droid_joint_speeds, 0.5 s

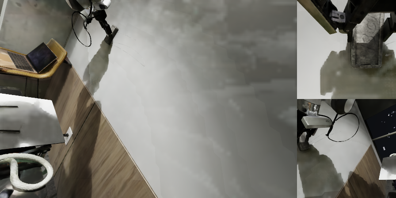R joints -1 9 37 -104 -72 149 90, 661 379 514, 86 7 -50, 0 -99 -13, 50. Camera 170 -483 513, 83 50 -24, 55 -63 55

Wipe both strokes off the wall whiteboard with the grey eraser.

[-0.11, -0.25, -0.13, -0.24, 0.13, 0.14, -0.35, 0.90]
